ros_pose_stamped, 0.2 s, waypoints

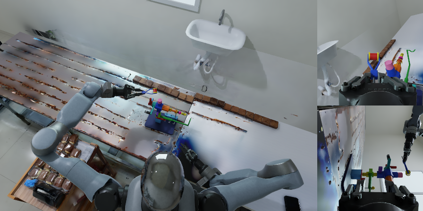R 345 -116 112, 71 70 2, -1 -2 100, 45. L 591 139 306, 30 -89 -34, -92 -18 -34, 17. Camera -125 12 1229, 56 2 -83, 7 -100 2
right_pose: {position: {x: 0.3453, y: -0.1160, z: 0.1122}, orientation: {x: 0.274, y: 0.644, z: 0.659, w: 0.274}}
right_gripper: {position: 0.0448}
left_pose: {position: {x: 0.5912, y: 0.1387, z: 0.3065}, orientation: {x: 0.567, y: -0.591, z: 0.520, w: 0.244}}
left_gripper: {position: 0.0166}

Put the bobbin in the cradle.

right_pose: {position: {x: 0.3454, y: -0.1158, z: 0.1123}, orientation: {x: 0.275, y: 0.644, z: 0.659, w: 0.274}}
right_gripper: {position: 0.0464}
left_pose: {position: {x: 0.5780, y: 0.1169, z: 0.3139}, orientation: {x: 0.509, y: -0.653, z: 0.508, w: 0.239}}
left_gripper: {position: 0.0025}
